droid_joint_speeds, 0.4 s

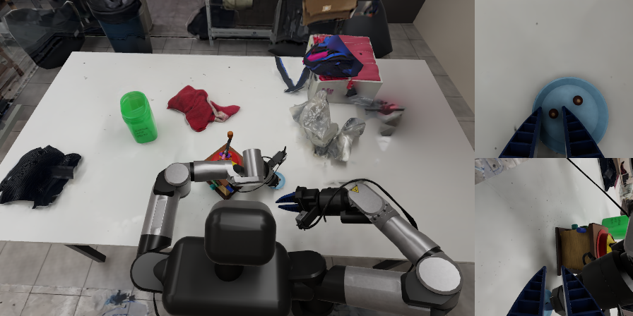R joints -66 -126 66 -131 12 -46 -66, 271 -167 157, 17 79 -59, 46 46 76, 18. L joints -103 24 -79 -78 -104 -61 -131, 456 -151 20, 37 -33 -86, -67 -74 0, 24. Camera -130 -32 1051, 55 3 -83, 5 -100 0

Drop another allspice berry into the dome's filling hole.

[0.00, 0.00, 0.00, 0.00, 0.00, 0.00, 0.00, 0.83, 0.01, 0.00, 0.00, 0.00, -0.01, 0.01, -0.03, 1.00]
